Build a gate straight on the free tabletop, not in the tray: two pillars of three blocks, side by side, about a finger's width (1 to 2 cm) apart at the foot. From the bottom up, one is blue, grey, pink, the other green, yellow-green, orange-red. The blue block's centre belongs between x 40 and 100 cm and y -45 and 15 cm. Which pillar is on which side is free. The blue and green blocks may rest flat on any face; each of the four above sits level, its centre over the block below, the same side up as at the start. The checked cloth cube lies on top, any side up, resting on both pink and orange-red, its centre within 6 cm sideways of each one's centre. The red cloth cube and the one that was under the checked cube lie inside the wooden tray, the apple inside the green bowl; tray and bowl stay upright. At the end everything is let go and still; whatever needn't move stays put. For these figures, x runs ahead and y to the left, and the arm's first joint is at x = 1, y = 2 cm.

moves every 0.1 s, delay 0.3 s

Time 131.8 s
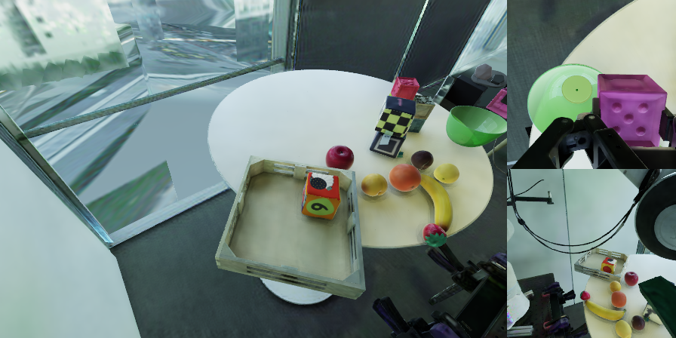C546 R663582393496600503409498458050e635469285

R483502541497474496490
R482504541497474497490
R482505542497474497490
R482506542497474497490
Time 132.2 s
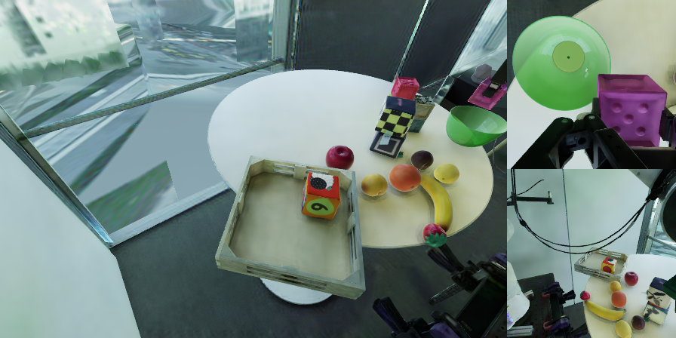C546 R654581401497600503424500435050e632472291

R482507542497474497490
R484508540498475497490
R487508537498478497490
R491507532498481497490
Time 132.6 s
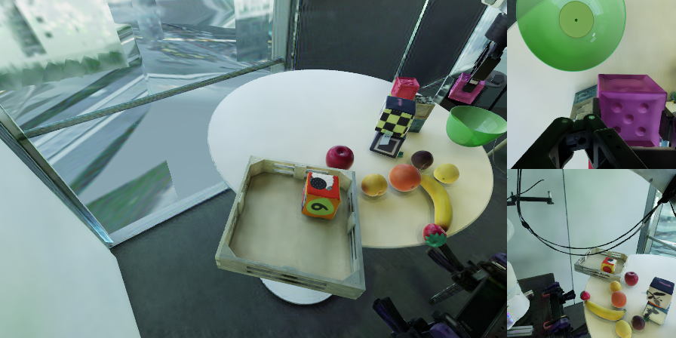C546 R646583411498600502444500417050e630477298

R498505524497488497490
R501503521497490497490
R502503518498491497490
R501502518498491498490
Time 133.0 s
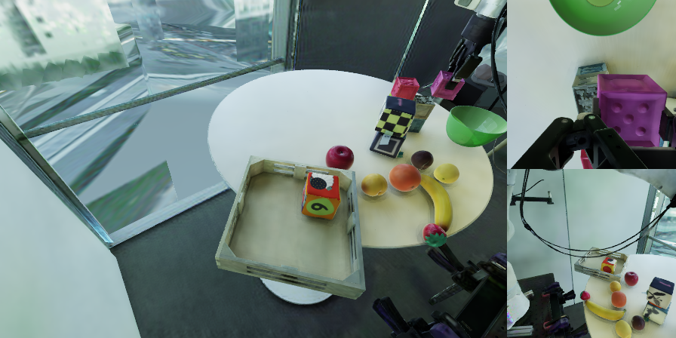C546 R639585419498600502464501407050e629483304

R501503516498492498490
R501503515498493498490
R501503515498494497490
R501503514498494497490
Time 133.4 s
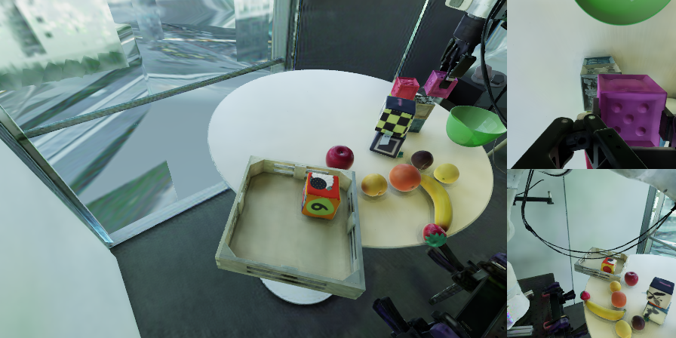C546 R637586422497600502472501404050e629486307

R501503513498494497490
R503502511497496497490
R505501509497498497490
R507501507498499498490
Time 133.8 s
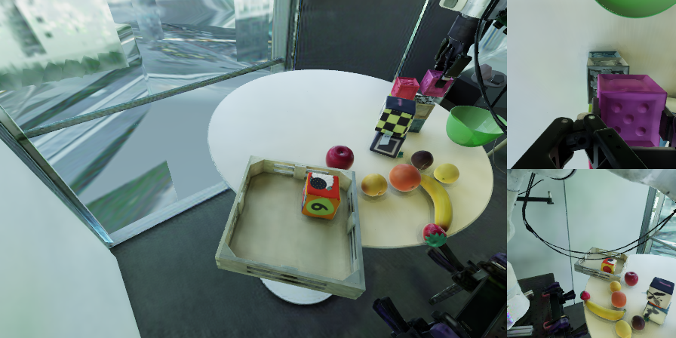C546 R635587425497600502478501402050e628488309

R508501507498499498490
R508500506498499498490
R507500506498499498490
R505500507
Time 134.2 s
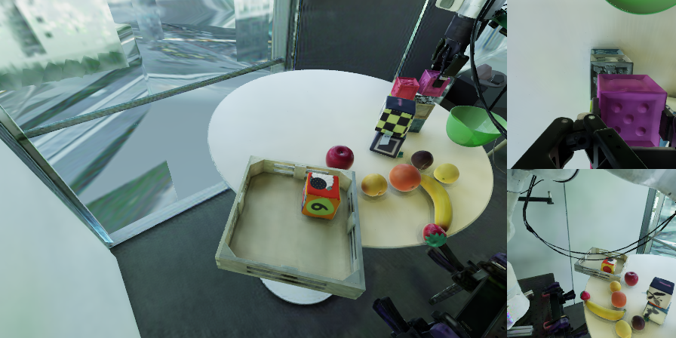C546 R634587426498600501480501402050e628489310

R503498507
R501497506
R500497503
R499497501
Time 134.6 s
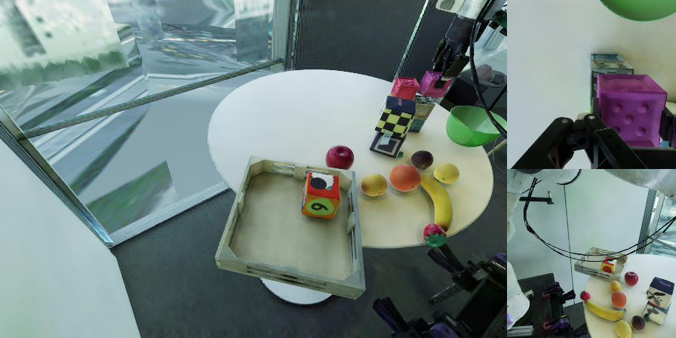C546 R636588426499600499481499402050e629491311

hold
hold
hold
R500500498
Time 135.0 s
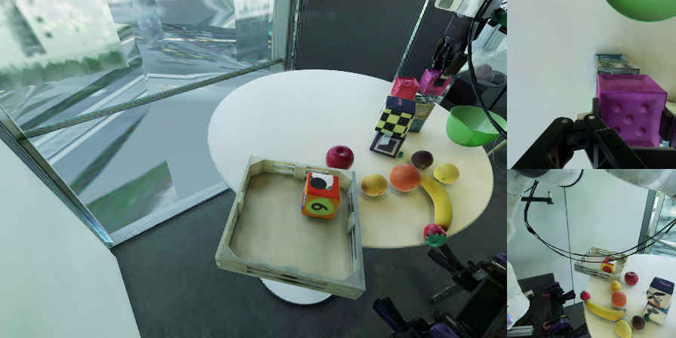C546 R636587428499600499481499402050e629492312

R500500498
R500500498
R500500498
R500500498
R500500498
R500505498
R499510499
R499510499
R499512500
R499512502
R500513503
R500513504
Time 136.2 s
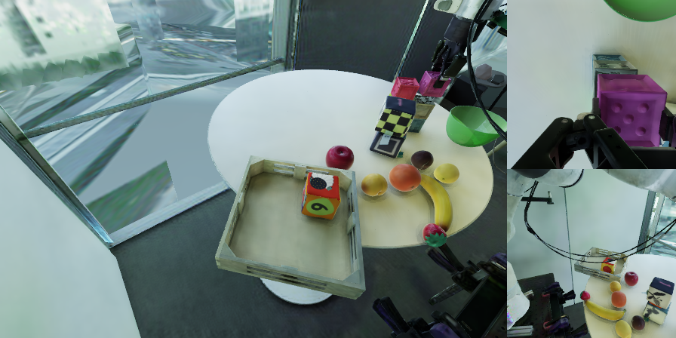C546 R636589427499600498482498402050e629492312

R500512505
R500511505
R500510505503501500490
R499508505503501500490
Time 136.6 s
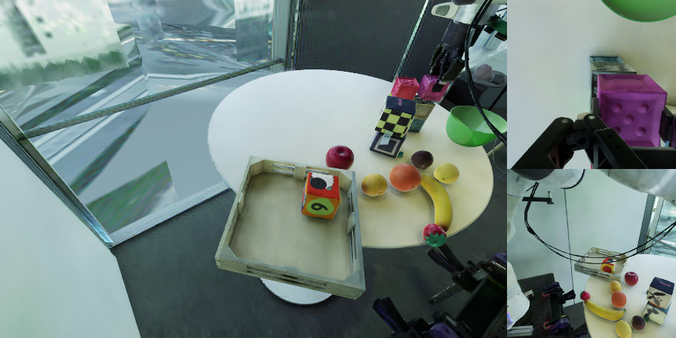C546 R636591426500600497482497402050e629493313

R499506506503501500490
R499504506
R499503506
R499503506
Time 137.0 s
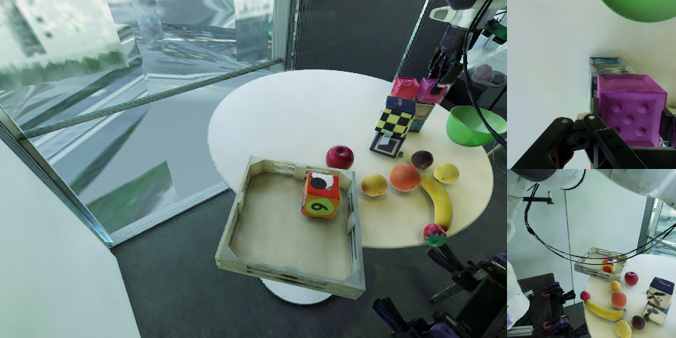C546 R636593426500600497482497402050e629493313

R499503506
R499503504
R499503502
R499502501
hold
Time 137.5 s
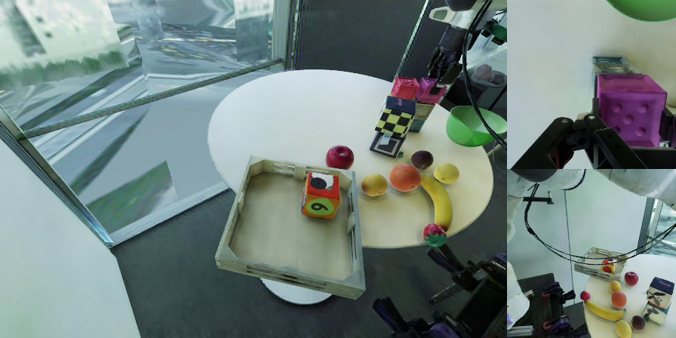C546 R636594427500600499482499402050e629494313

hold
hold
hold
R499499500500500500538
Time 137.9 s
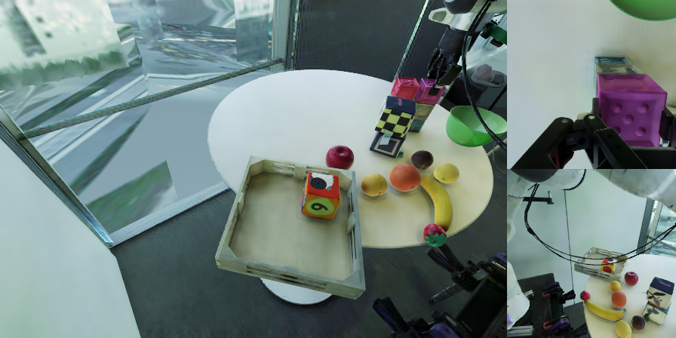C546 R636594427500600500481500402050e629494313

R499499500500500500538
R499499500500500500538
R499499500500500500529
R500499500500500500519
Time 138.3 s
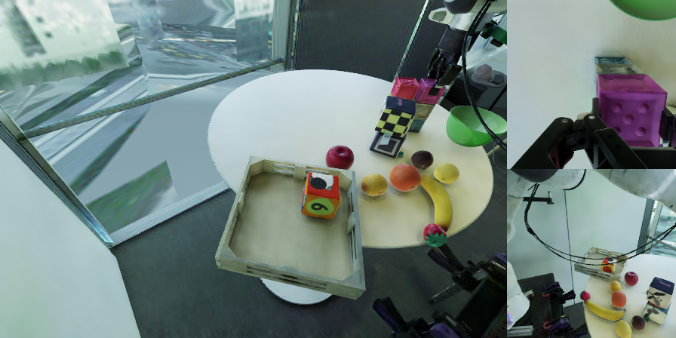C546 R636594427500600500481500402055e629494313

R500499500500500500509
hold
hold
hold
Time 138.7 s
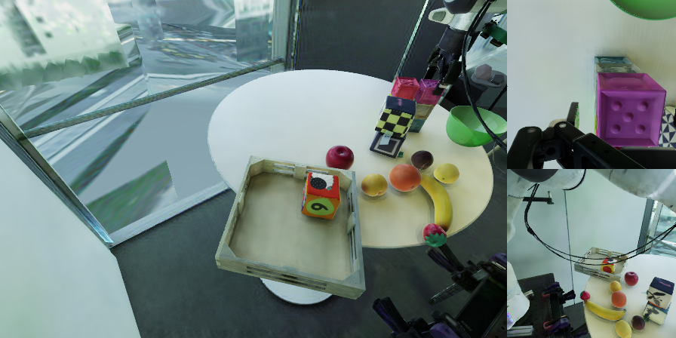C546 R636594427500600500481500402088e628494313

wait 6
R497487497
R494474494500501500500
R486467488500503500500
R479466479499505500500
R473473470497507500500
R470480463497507500500
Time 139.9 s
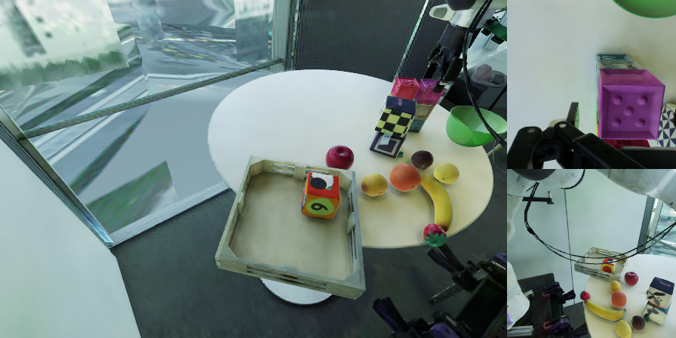C546 R635591428500600501480501402088e628492312

R470488460497508499500
R471492458497508499500
R472496459497508499500
R473498460498508498500
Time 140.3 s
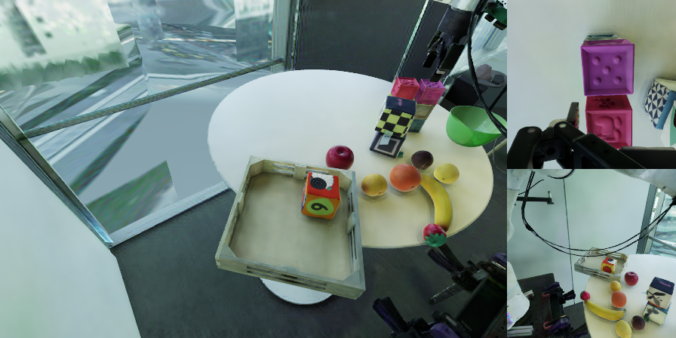C546 R626582424499600502474502404088e625486307

R474500462499508498500
R474501463500508497500
R476502466500507497500
R479502469500506497500
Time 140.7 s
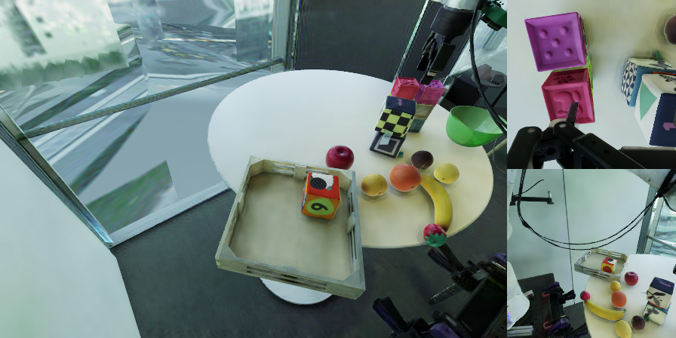C546 R615580415497600499465498406088e622481300

R484502474501505497500
R493502481501503498500
R496502484501503498500
R498502486501502498500
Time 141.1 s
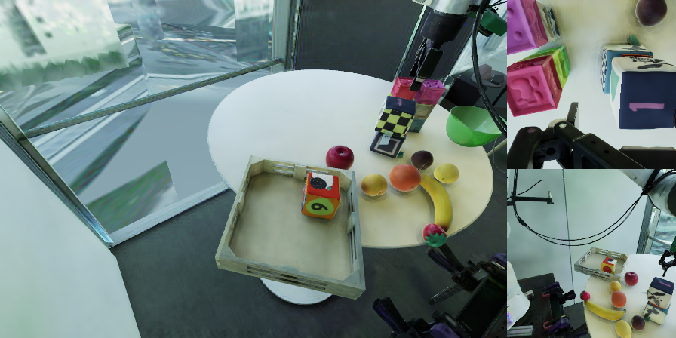C546 R605581407498600499458498409088e620477295

R497502487501502497500
R496502488501501497500
R496502489501501497500
R496502490
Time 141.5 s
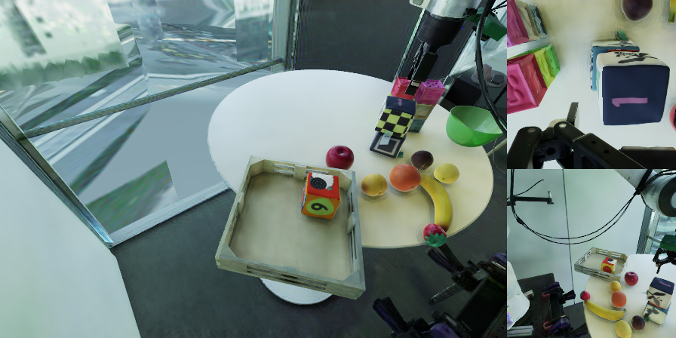C546 R602581403497600499454498411088e620475292

R497501490501501498500
R498501491
R501500493
R502500494
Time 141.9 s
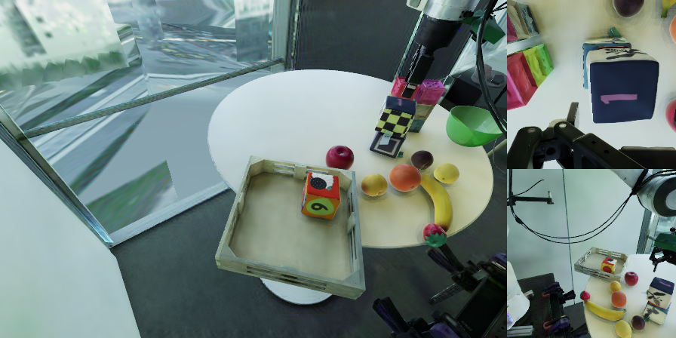C546 R599582401498600499453498412088e619474290

R503500496
R503500496
R503500496
R503501497
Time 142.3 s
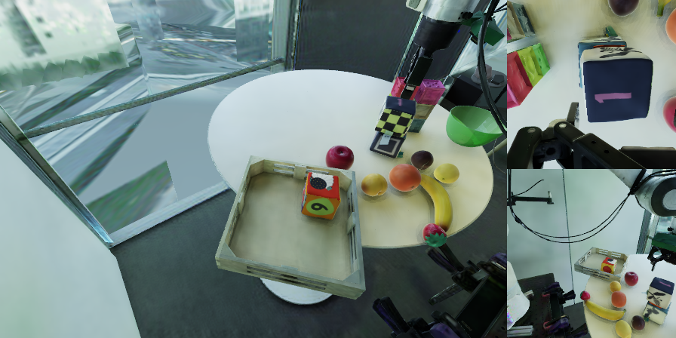C546 R598582399497600499452498412088e619473290

R502500497
R501500498
hold
hold
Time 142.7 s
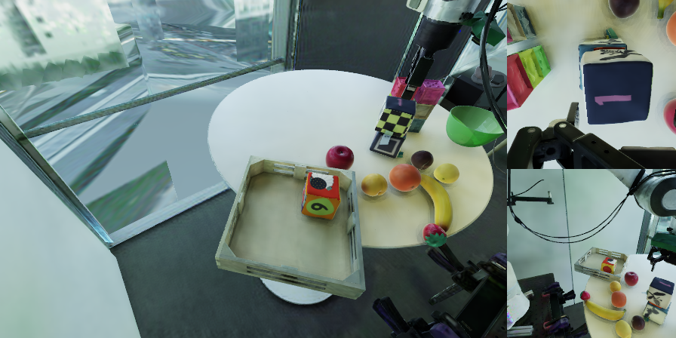C546 R599582399499600500452499412088e619473289

hold
hold
hold
R502508503500497500500
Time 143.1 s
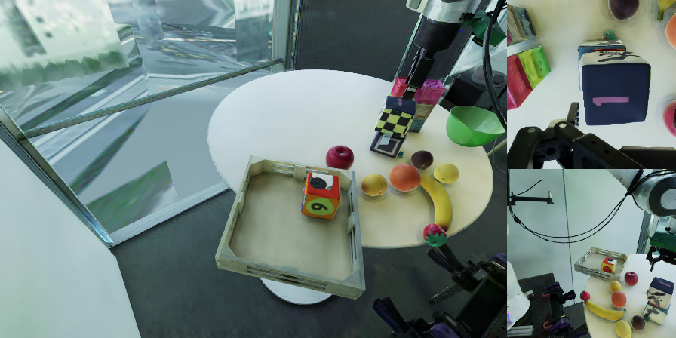C546 R599582398499600500452500412088e620473289

R503515505500493500500
R503525505499493500500
R503532505499494500500
R502530505499496500500
R501528505499497500500
R500524505499497501500
R500521505500497501500
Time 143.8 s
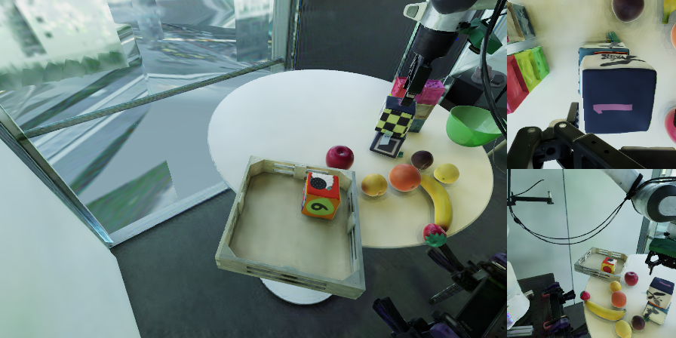C546 R600587398500600500455500411088e619474290

R500518505500497501500
R500516505500497501500
R500513504499497501500
R500513504499497501500
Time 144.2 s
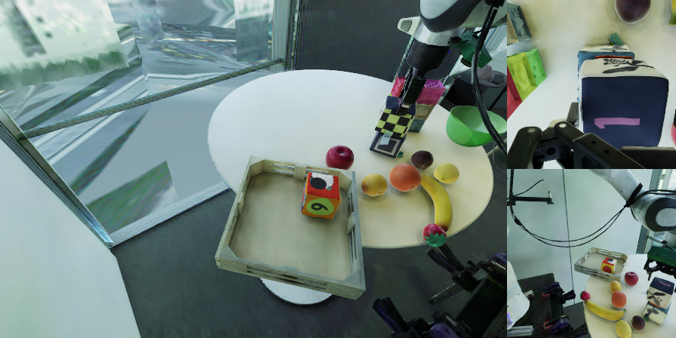C546 R600593398501600500455500410088e618475292

R500513504499497502500
R500513505499497502500
R499512505499498502500
R499510505
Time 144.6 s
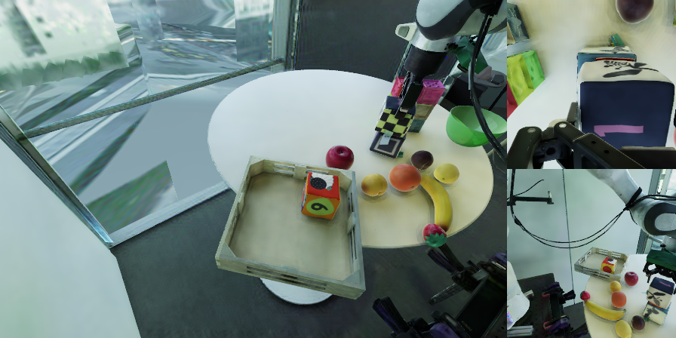C546 R600596398501600500456501410088e618476293

R498508505
R498506505
R498505505
R498504505
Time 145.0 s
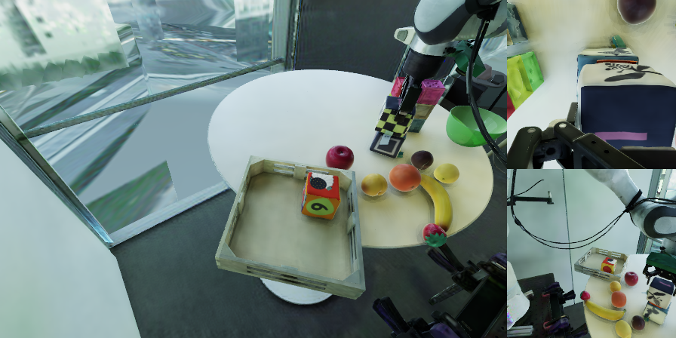C546 R600598398501600500456500410088e618477294

R499503505
R499501505
R498500504
R498499502
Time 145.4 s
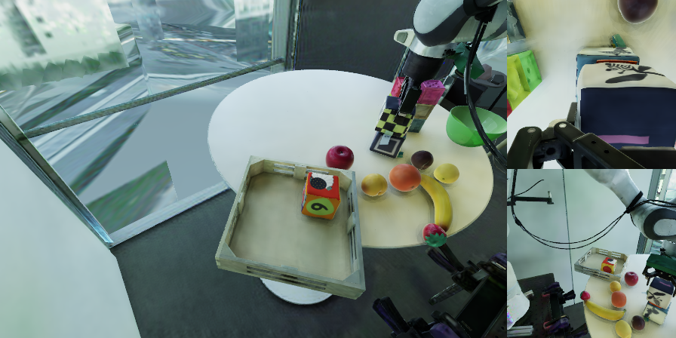C546 R600599398500600499457499410088e618477295

hold
hold
hold
R501500498
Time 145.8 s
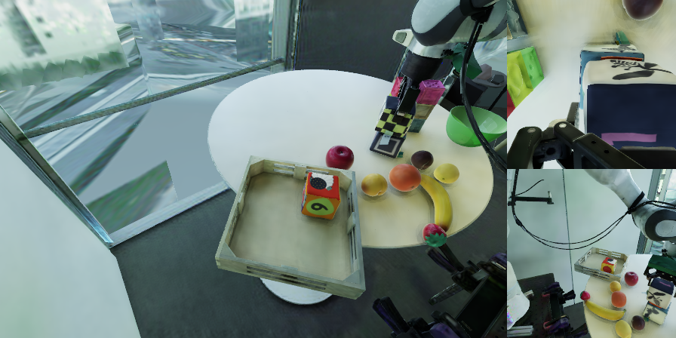C546 R600600400499600500458499409088e617478296

R501500498
R501500498
R501500498
R501500498
R501500498
R501500498500500500460
R501500498500500500460
R501500499500500500460
R501500498500500500460
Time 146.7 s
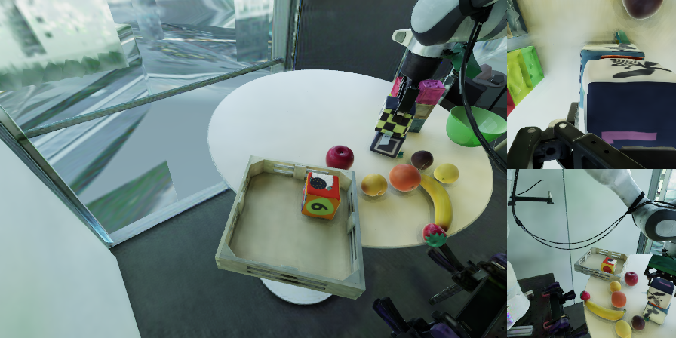C546 R600599400499600500458499409086e617478296

R501500498500500500460
R501500498500500500460
R501500498500500500460
hold
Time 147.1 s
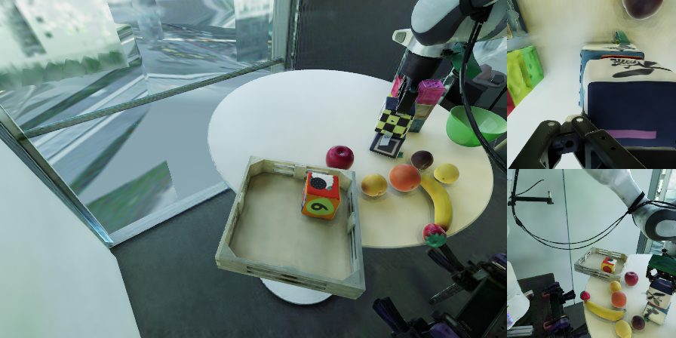C546 R600599400499600500458499409066e617478296

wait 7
R500490500
R500482500
R501468502
R502458503500499499490
R507447508500497499490
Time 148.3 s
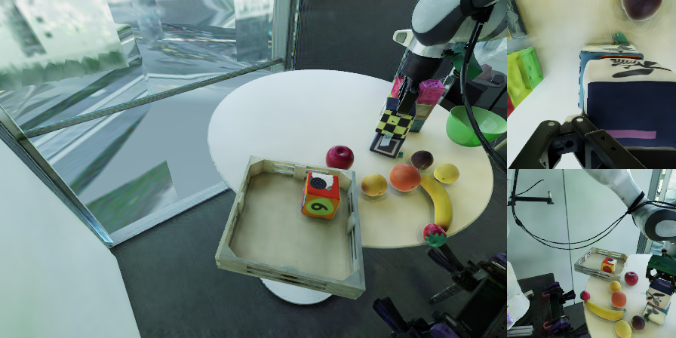C546 R600599400499600499457499410066e618478295

R511440514500496499490
R516444520500495498490
R519450525500495498490
R522461529500494497490
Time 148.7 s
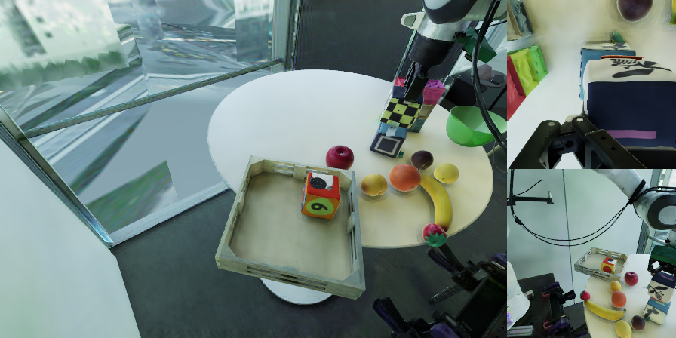C546 R601589400498600499458498409066e619475292

R524469532500493497490
R526477536500493497490
R528483540500492497490
R529490543500492497490
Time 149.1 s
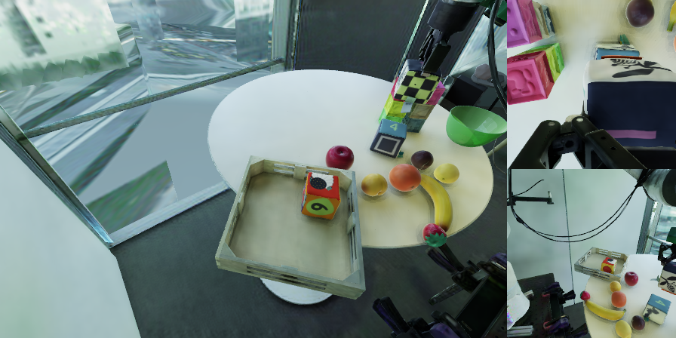C546 R606573404497600500462498407066e622473290

R529495545500492497490
R527499545499492497490
R523502542499493498490
R518503538499494498490
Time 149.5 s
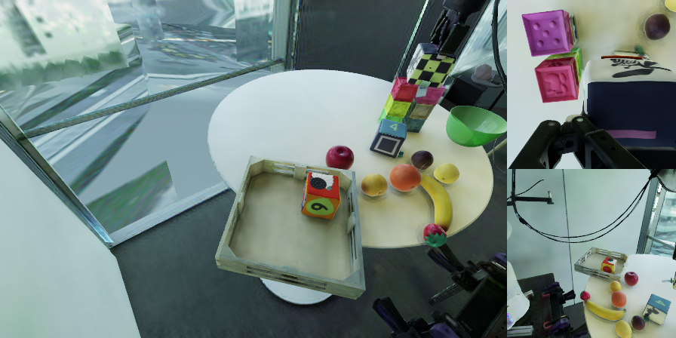C546 R614567411497600500469499405066e624476294

R510504529500496499490
R506504526500496499490
R504503522500497500490
R504502521500497500490
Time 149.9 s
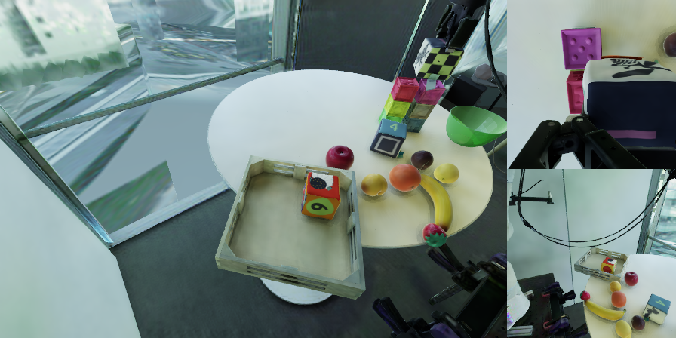C546 R623566420499600500475500403066e625481301

R504502520
R504503519499498500490
R504503518
R503504518500498500490
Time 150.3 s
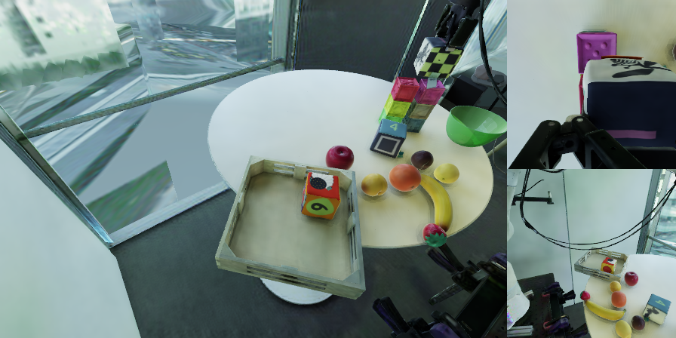C546 R625567423500600500478500402066e626484305

R502504517
R500503515
R498502512
R497501511
